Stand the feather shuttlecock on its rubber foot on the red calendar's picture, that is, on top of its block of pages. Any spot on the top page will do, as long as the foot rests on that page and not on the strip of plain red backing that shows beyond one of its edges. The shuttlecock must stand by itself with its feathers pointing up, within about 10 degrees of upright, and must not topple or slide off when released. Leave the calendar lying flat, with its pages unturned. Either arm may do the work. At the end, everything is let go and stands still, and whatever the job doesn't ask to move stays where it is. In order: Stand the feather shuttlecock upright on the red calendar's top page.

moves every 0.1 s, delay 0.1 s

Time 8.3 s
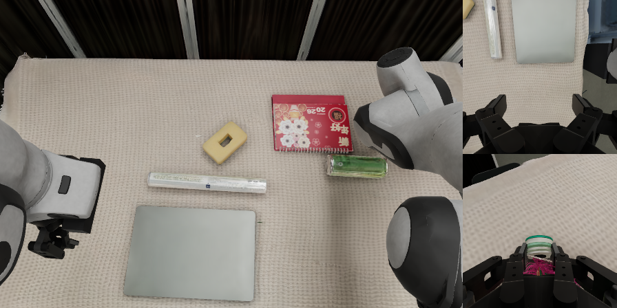C569 R630710330554578467448500415029e571592256 L438641277497600499491499400085e432557159

R498504498
R498504498
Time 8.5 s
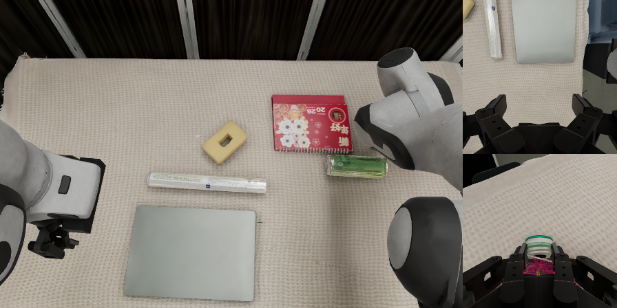C569 R630710330553578467448500415029e571592255 L438641277497600499491499400085e432557159

R498504498
R498504498
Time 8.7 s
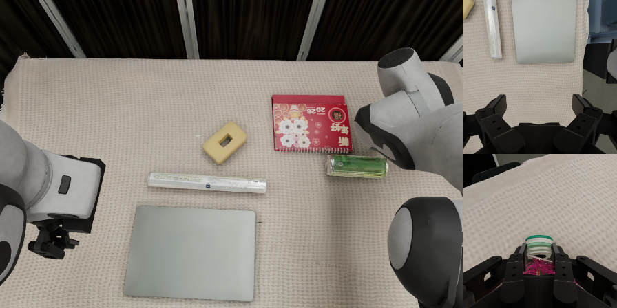C569 R630710330553578468448500415029e571592255 L438641277497600499491499400085e432557159

R495491499
R491478500501499502490
R481465504501496509490
R471454506502494516490
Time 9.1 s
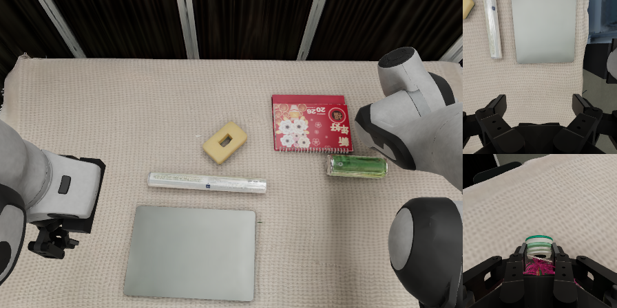C569 R630709330553578468448500414029e571591255 L438641277497600499491499400085e432557159

R464454507502492523490
R463458505502491526490
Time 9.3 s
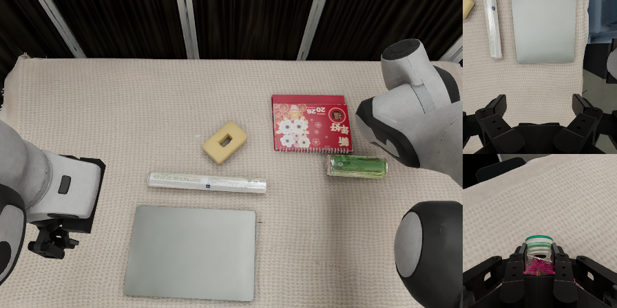C569 R626703333549582471451499413029e572587252 L438641277497600499491499400085e432557159

R464466503502490527490
R464474502501489528490
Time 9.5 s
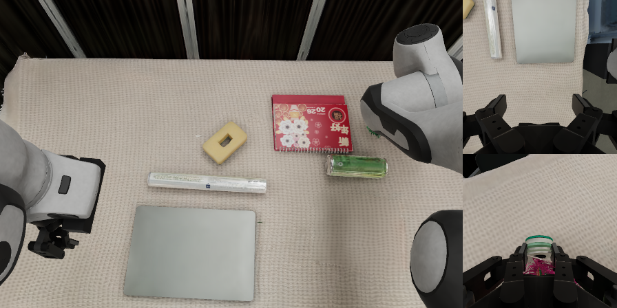C569 R621697335541588475455495411029e573582249 L438641277497600499491499400085e432557159

R461481503502488528490
R459484505502488528490
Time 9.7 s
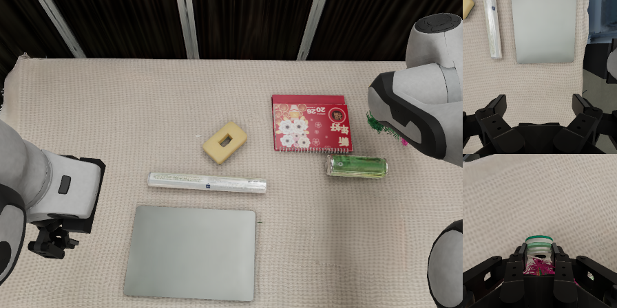C569 R618694336533592477458492409029e574580247 L438641277497600499491499400085e432557159

R457485507502488527490
R455486508502488527490
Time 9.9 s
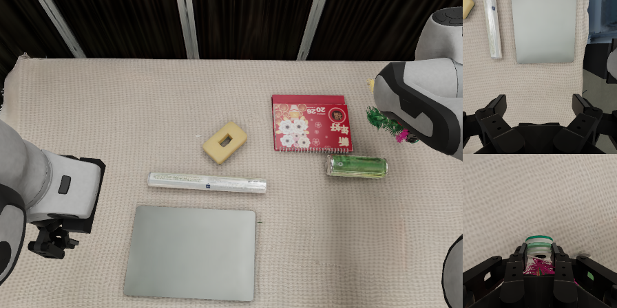C569 R613692337522595480464489407029e576578245 L438641277497600499491499400085e432557159

R454486509502488527490
R453487510502488528490
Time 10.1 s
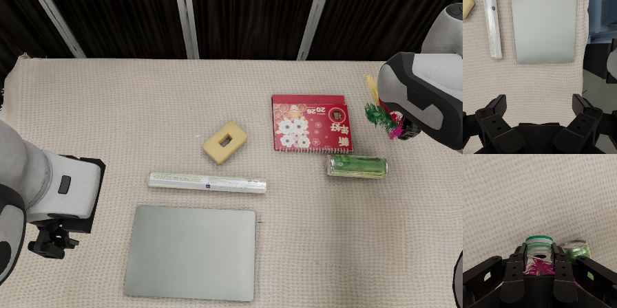C569 R606691339509598483471486405029e578577243 L438641277497600499491499400085e432557159

R453487511502488528490
R454488512502487528490
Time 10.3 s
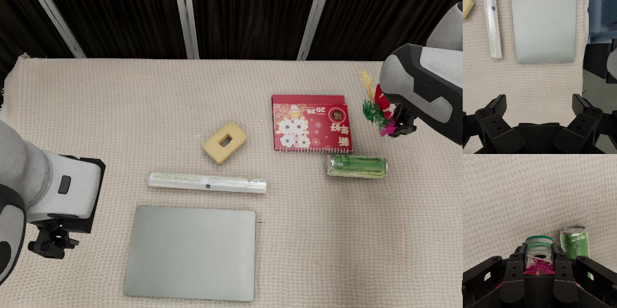C569 R600690340497599486478485404029e580577242 L438641277497600499491499400085e432557159

R454490514502487529490
R453493516502487529490
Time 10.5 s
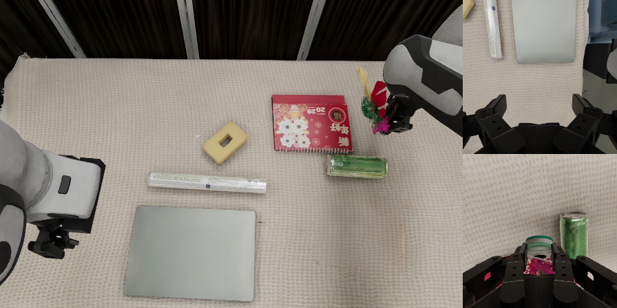C569 R594689341487598487484485402029e581577242 L438641277497600499491499400085e432557159

R454497517502487530490
R454500518502486530490
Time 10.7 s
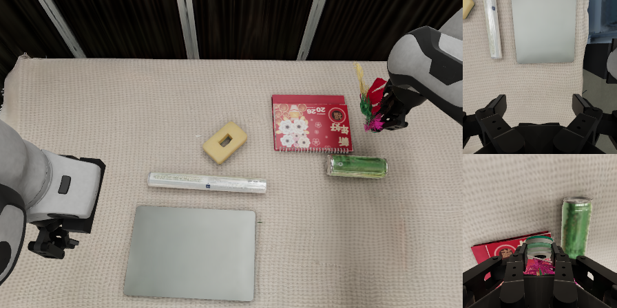C569 R588688343476596488490485402029e583578242 L438641277497600499491499400085e432557159

R455502518502486530490
R456502518503486531490
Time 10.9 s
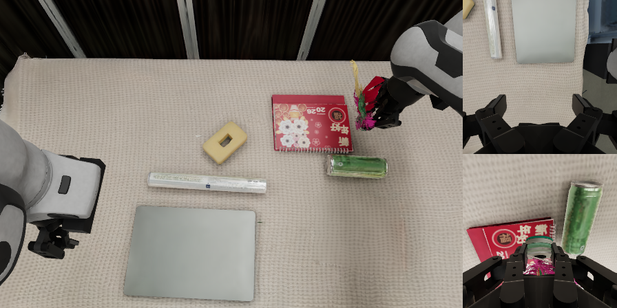C569 R584688344468594488496486401029e585580243 L438641277497600499491499400085e432557159

R458503519503487531490
R459503518504487531490
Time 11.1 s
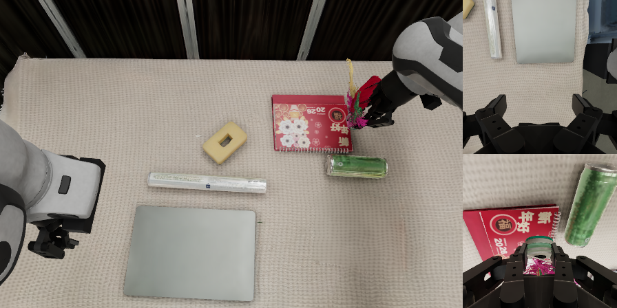C569 R578690345458590487503486401029e587584246 L438641277497600499491499400085e432557159

R460506519504487532490
R461508519504487531490
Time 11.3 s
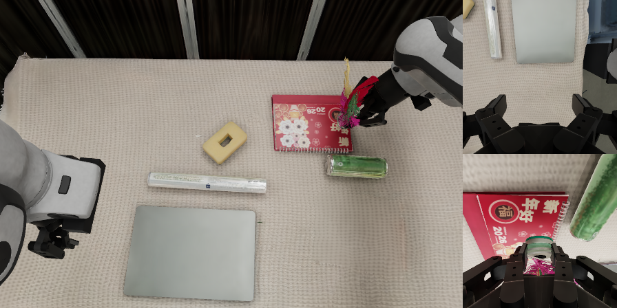C569 R572692347445582485510489401029e590591249 L438641277497600499491499400085e432557159

R470504516504490525490
R475506515503492520490
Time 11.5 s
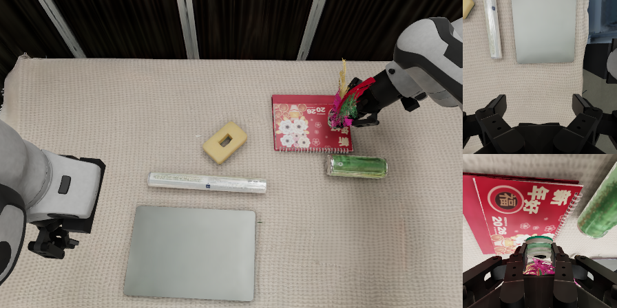C569 R567695349437576483516491402029e592597251 L438641277497600499491499400085e432557159

R480505513503494516490
R482502511503495513490
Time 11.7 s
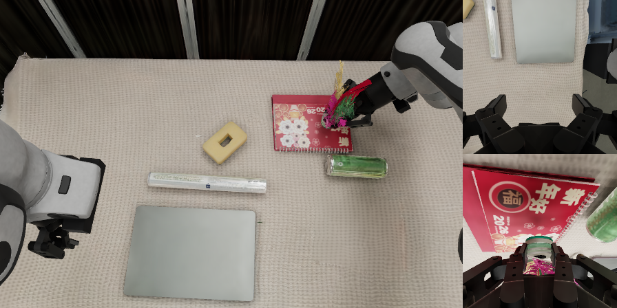C569 R565698350433572482519493402029e593602253 L438641277497600499491499400085e432557159

R483501510503495512490
R483499508502495511490
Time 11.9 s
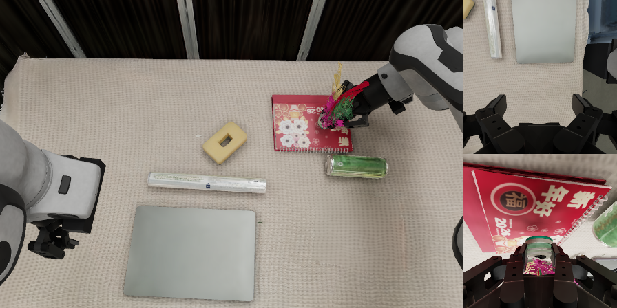C569 R563701351431570482520494402029e593606254 L438641277497600499491499400085e432557159

R484498508502495510490
R484497508502495509490
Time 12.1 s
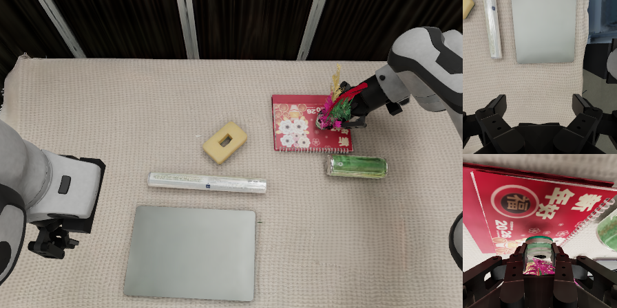C569 R563702351430569482520495402029e593607255 L438641277497600499491499400085e432557159

R485496507502495509490
R485496507502495509490
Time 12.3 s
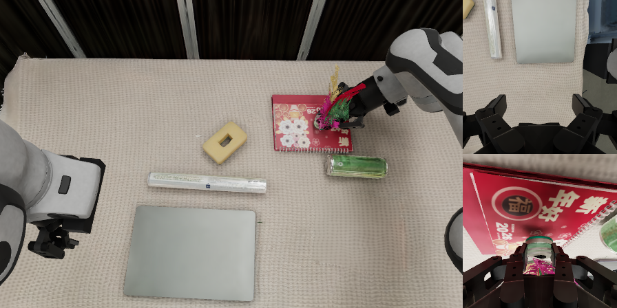C569 R562704352429568482521495402029e593610255 L438641277497600499491499400085e432557159

R486495506502496509490
R487493506502496508490
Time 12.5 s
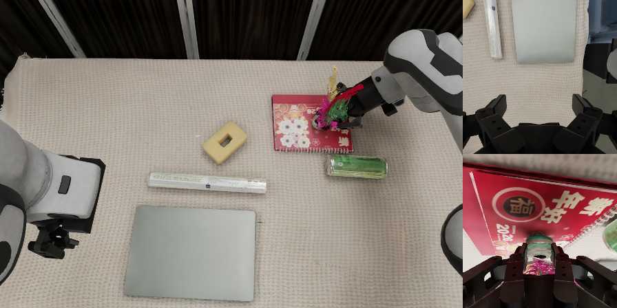C569 R561705352429568481521495402029e593611256 L438641277497600499491499400085e432557159

R489491505502496508490
R489489505502496507490
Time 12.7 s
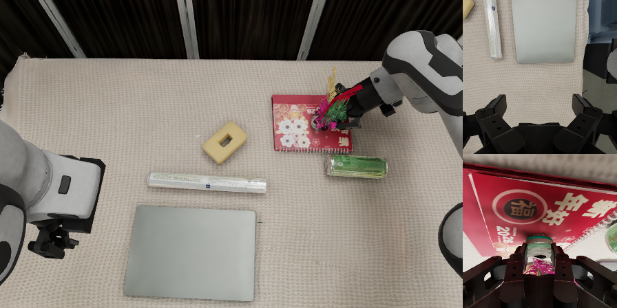C569 R560706352428567481521496402029e593612256 L438641277497600499491499400085e432557159

R490488504502496507490
R490488504502496507490
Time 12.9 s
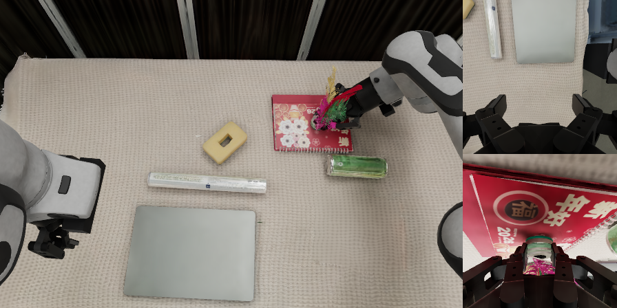C569 R560706352428567481521496402029e593612256 L438641277497600499491499400085e432557159

R490488503502496507490
R492490504502497506490
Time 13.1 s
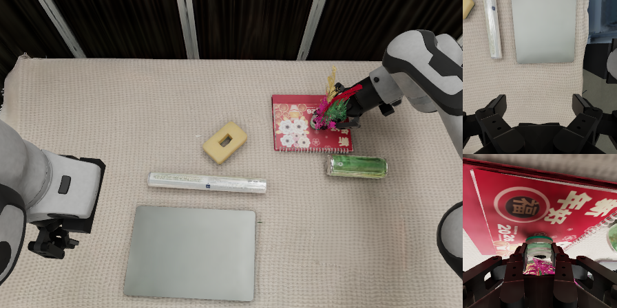C569 R559705352427566481523497403029e593613257 L438641277497600499491499400085e432557159

R495493503501498504490
R499496503
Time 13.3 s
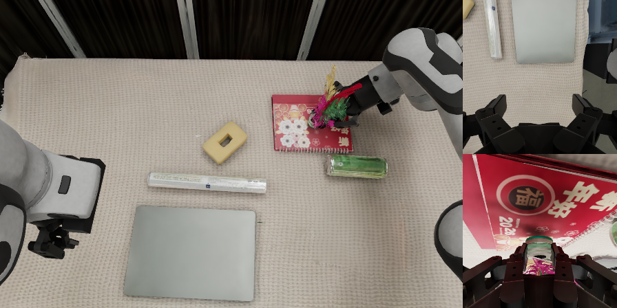C569 R558704353426564480524498403029e592614257 L438641277497600499491499400085e432557159

R500498502
hold
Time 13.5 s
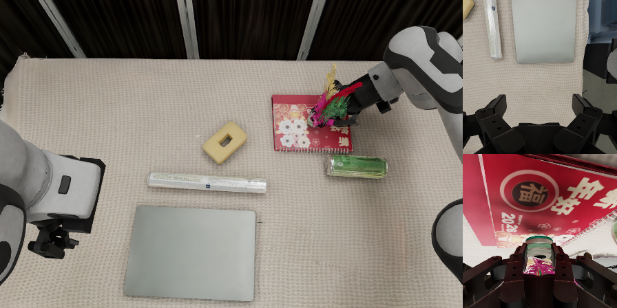C569 R558703353425563480525499403029e592614257 L438641277497600499491499400085e432557159

hold
hold
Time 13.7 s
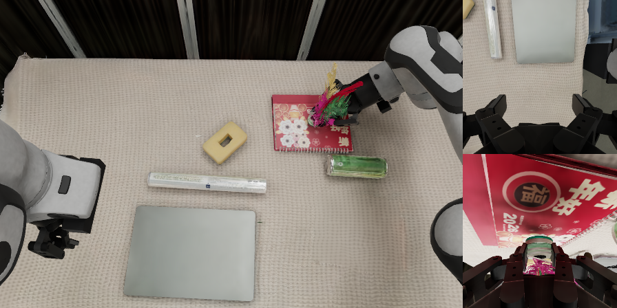C569 R558703354425563480525499403029e592615257 L438641277497600499491499400085e432557159

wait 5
R501503499
R501506499
R501507499
R501509499
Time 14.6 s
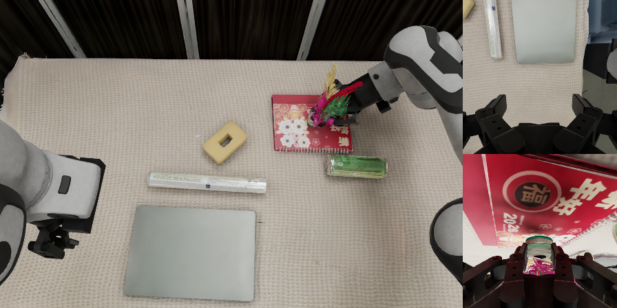C569 R558703354425563480525499403029e592615258 L438641277497600499491499400085e432557159

R501511499
R502511500
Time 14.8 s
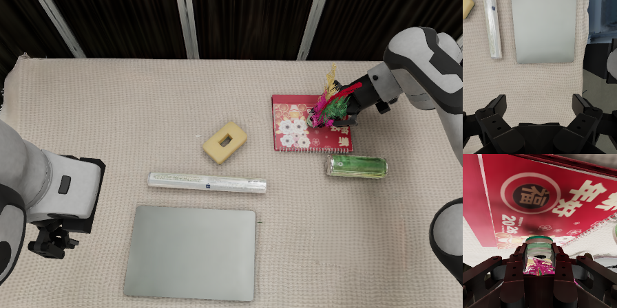C569 R557704353424562480525499403029e592616258 L438641277497600499491499400085e432557159

R502512501
R503513502
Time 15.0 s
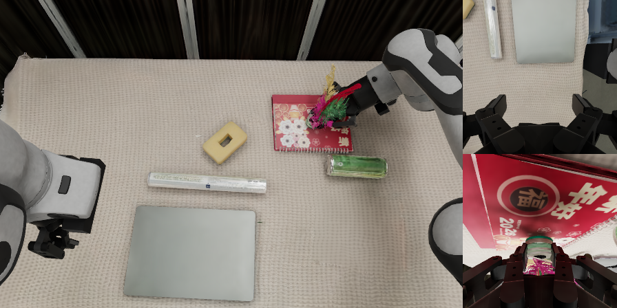C569 R557705353424562479525498403029e592616258 L438641277497600499491499400085e432557159

R503512503
R503513503
